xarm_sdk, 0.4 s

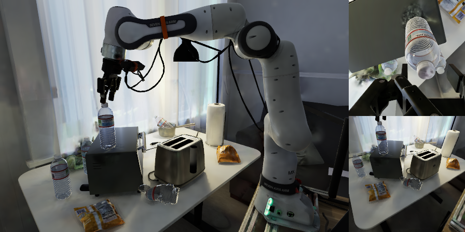R 629 269 416, 24 9 -97, -35 94 0, 57. Camera -53 797 567, 53 -80 -26, -83 -55 0
arm.set_servo_cartesian([628.8, 268.6, 416.2, -179.7, 14.9, -159.2])
arm.set_gripper_position(553)

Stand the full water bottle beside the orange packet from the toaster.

arm.set_servo_cartesian([638.5, 272.4, 395.0, -179.9, 15.2, -159.4])
arm.set_gripper_position(550)
